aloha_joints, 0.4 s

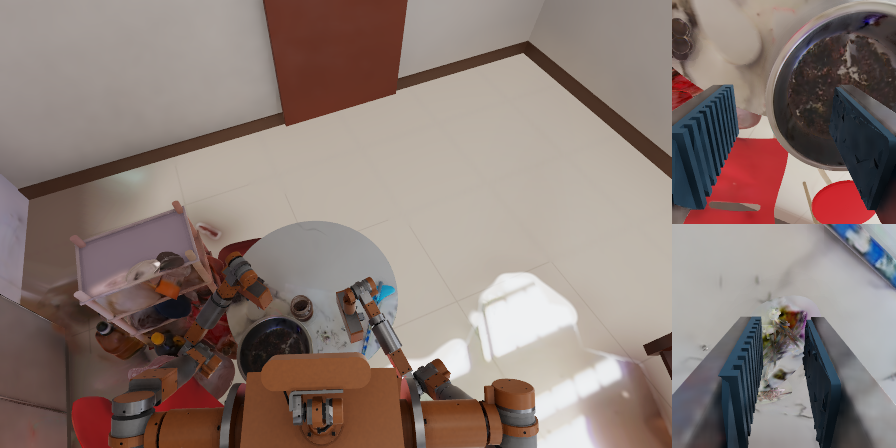R joints 122 -102 -113 -69 3 104 101, 379 -69 83, -1 0 -100, -96 -28 1, 18. L joints -117 -88 130 -113 -24 131 -15, 423 247 259, 0 1 -100, -60 -80 0, 43. Camera -81 -42 1470, 55 1 -83, -3 -100 -2
[-2.037, -1.539, 2.260, -1.968, -0.414, 2.279, -0.255, 0.49, 2.134, -1.785, -1.980, -1.202, 0.056, 1.810, 1.756, 0.21]

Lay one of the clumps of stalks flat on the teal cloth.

[-2.030, -1.548, 2.269, -1.964, -0.415, 2.269, -0.252, 0.48, 2.183, -1.745, -1.967, -1.227, 0.092, 1.848, 1.667, 0.06]
